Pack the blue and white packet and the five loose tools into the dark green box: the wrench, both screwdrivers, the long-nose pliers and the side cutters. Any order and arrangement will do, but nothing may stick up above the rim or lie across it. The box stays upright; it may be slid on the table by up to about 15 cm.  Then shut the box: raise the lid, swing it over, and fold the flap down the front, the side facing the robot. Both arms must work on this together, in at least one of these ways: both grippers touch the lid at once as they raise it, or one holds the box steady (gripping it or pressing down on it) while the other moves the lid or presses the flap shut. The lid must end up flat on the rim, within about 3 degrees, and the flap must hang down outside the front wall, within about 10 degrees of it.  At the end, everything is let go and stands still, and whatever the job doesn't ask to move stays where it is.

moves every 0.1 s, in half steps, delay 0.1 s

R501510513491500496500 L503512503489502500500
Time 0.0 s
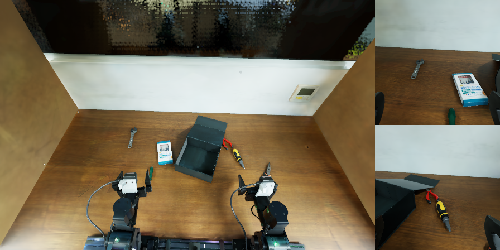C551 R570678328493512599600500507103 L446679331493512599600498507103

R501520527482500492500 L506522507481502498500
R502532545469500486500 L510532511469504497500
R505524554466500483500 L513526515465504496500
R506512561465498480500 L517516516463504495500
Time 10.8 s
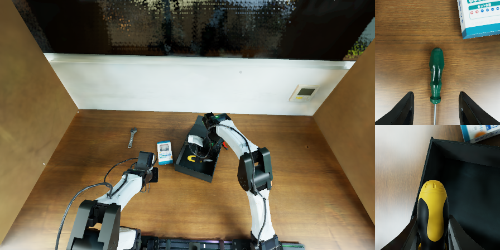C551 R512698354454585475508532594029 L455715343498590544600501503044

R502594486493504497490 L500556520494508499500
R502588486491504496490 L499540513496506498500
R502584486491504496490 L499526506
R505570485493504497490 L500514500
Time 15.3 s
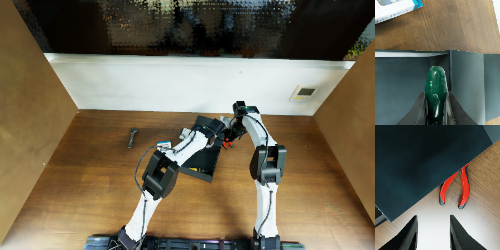C551 R557703387483598511583508555032 L509697381474581552532456584019

R548528514499522487500 L509474510512494498490
R542522509500516489500 L509476510511496500490
R540518509500514489500 L508480508508498501490
R538514508500514489500 L506490502
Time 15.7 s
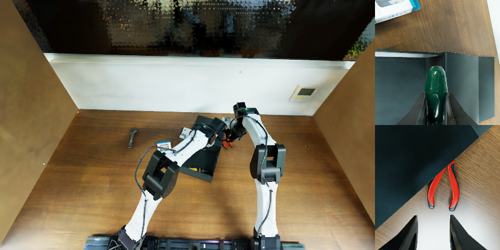C551 R561707389487598512587505548032 L510695382473580554529453583019

R539514510502514490500
R538516508500514489500
R539518506500514491500
R536516507500512491500
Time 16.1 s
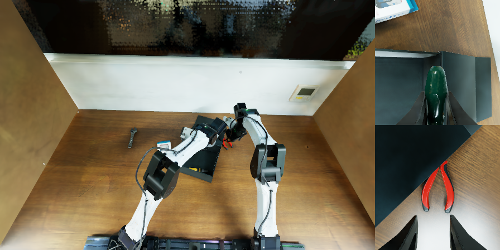C551 R562708391489598514589504545032 L510694382472579555530452583019

R533512504500510491500
R530510502500506491500
R527506503499506493500
R527504503501504494500
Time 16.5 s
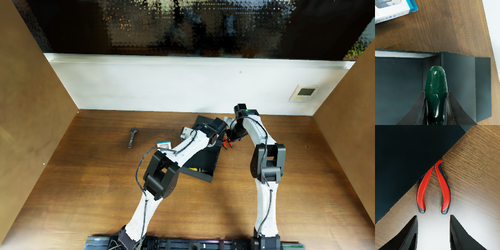C551 R563709391490599514591503542032 L510694382472579555530452583019

R527504503501504494500
R527500503501504494500
R521500502501504494500
R513500501
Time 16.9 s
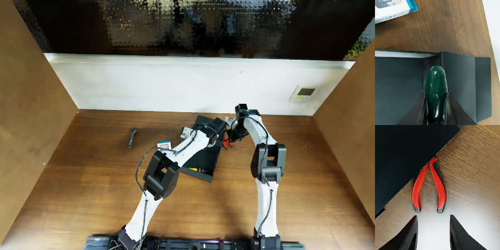C551 R565710391492599514591502541032 L510694382472579555530452583019

R506500502
hold
hold
hold
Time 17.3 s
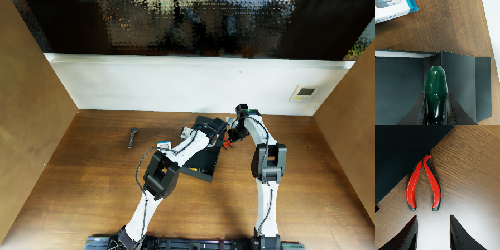C551 R567710391493599514591500540032 L510694382472579555530452583019

hold
R499512502 L502516501
R501524503 L502532501
R502544501 L502560501
R502562494496502500500 L497588497
R500566496494502499500 L494602493494500504490
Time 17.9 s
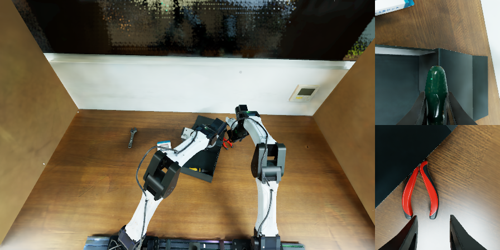C551 R567713393493598517591499540032 L512697384474578557528449581019

R500562496494502499500 L493604491493500506490
R499544497 L491596490494500504490
R498530495 L491590490496500505490
R499516493 L490576489496500505490
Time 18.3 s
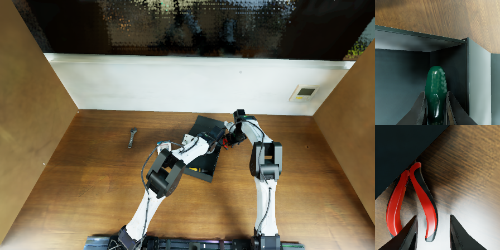C551 R567722394494599515592500540032 L512711384474578557528450582019

R499510493 L490564489496500505490
R499506493 L490544489496500505490
R498504495 L491528492
R498504495 L491520492
